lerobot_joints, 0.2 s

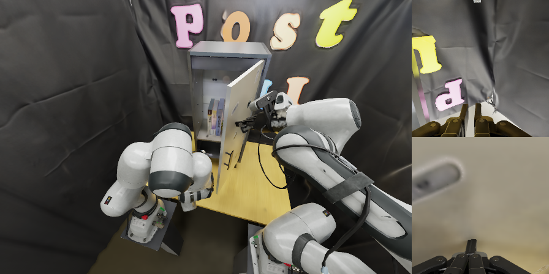R joints 36 -69 -3 -159 24 140 -35, 298 -74 696, 47 68 -56, 83 -55 3, 0. L joints -92 31 20 -162 74 87 -8, 329 272 351, 83 50 26, -52 86 1, 12. Camera -192 -57 1061, 70 19 -69, 25 -97 0
{"right_j1.pos": 36.2, "right_j2.pos": -68.6, "right_j3.pos": -2.9, "right_j4.pos": -158.6, "right_j5.pos": 24.3, "right_j6.pos": 140.4, "right_j7.pos": -35.3, "right_grip.pos": 0, "left_j1.pos": -91.7, "left_j2.pos": 30.7, "left_j3.pos": 19.7, "left_j4.pos": -161.9, "left_j5.pos": 74.1, "left_j6.pos": 86.7, "left_j7.pos": -7.8, "left_grip.pos": 13}

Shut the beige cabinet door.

{"right_j1.pos": 36.5, "right_j2.pos": -59.2, "right_j3.pos": 3.7, "right_j4.pos": -156.8, "right_j5.pos": 27.3, "right_j6.pos": 150.6, "right_j7.pos": -29.2, "right_grip.pos": 0, "left_j1.pos": -91.7, "left_j2.pos": 30.7, "left_j3.pos": 19.7, "left_j4.pos": -161.9, "left_j5.pos": 74.1, "left_j6.pos": 86.7, "left_j7.pos": -7.8, "left_grip.pos": 13}
